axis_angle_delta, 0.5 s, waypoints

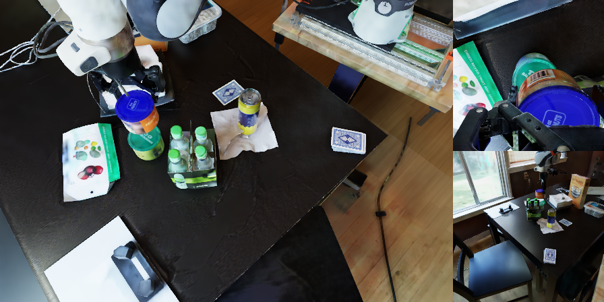R 677 -340 182, -3 0 -100, -57 82 1, 80. Camera 892 80 731, -37 -28 -89, -60 80 0

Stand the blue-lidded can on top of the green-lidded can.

position: 0.9 -0.5 -0.2; rotation: 0.30 -0.95 -0.07 1.2; gripper: 4.0
